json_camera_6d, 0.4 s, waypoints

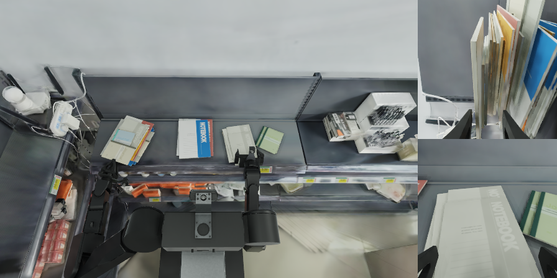R 204 65 1297, 0 -63 78, 100 1 2, 99. L -479 119 1243, 17 -85 50, -3 50 86, 29. Camera 1238, 3 -50 -87
{"right": {"position": [0.204, 0.065, 1.297], "rotation": [0.022, -0.780, -0.625, 1.000, 0.015, 0.017], "gripper": 0.099}, "left": {"position": [-0.479, 0.119, 1.243], "rotation": [0.984, 0.167, -0.059, -0.034, 0.504, 0.863], "gripper": 0.029}}

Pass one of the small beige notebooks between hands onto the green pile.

{"right": {"position": [0.203, 0.063, 1.295], "rotation": [0.022, -0.780, -0.625, 1.000, 0.015, 0.016], "gripper": 0.099}, "left": {"position": [-0.475, 0.106, 1.244], "rotation": [0.985, 0.163, -0.060, -0.029, 0.492, 0.870], "gripper": 0.030}}
